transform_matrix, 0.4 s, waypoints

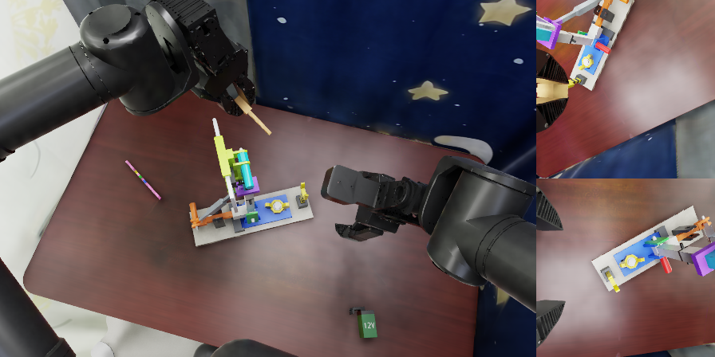R 409 -67 213, 16 36 -92, 99 -1 16, 70. L 513 161 322, 9 -24 -97, 84 -50 20, 14. Camera 148 14 969, 35 9 -93, 26 -97 0
right matrix: -0.054 0.986 0.155 0.409 0.933 -0.005 0.359 -0.067 0.355 0.164 -0.920 0.213; gripper: 0.070
left matrix: 0.534 0.841 0.091 0.513 0.831 -0.502 -0.240 0.161 -0.156 0.203 -0.967 0.322; gripper: 0.014

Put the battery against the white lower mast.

right matrix: -0.170 0.984 0.049 0.296 0.975 0.161 0.151 -0.150 0.141 0.073 -0.987 0.137; gripper: 0.071
left matrix: 0.748 0.654 -0.110 0.480 0.626 -0.751 -0.212 0.220 -0.221 0.090 -0.971 0.180; gripper: 0.000
